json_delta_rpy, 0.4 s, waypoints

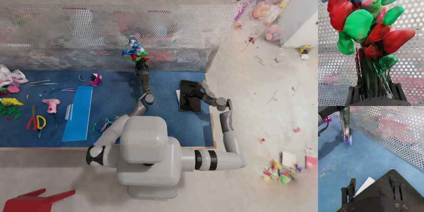R 483 -217 131, 57 73 -37, 79 -61 0, 71. L 617 111 201, 95 28 15, 29 -96 -4, 49. Camera -47 -30 1192, 35 0 -94, 4 -100 1

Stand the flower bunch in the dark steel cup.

{"right": {"position": {"x": 0.5, "y": -0.4, "z": 0.9}, "rotation": {"roll": -0.1, "pitch": 0.6, "yaw": 0.4}, "grip": 1.00}, "left": {"position": {"x": 2.0, "y": 0.1, "z": -10.0}, "rotation": {"roll": 0.0, "pitch": 1.5, "yaw": 0.0}, "grip": 0.11}}
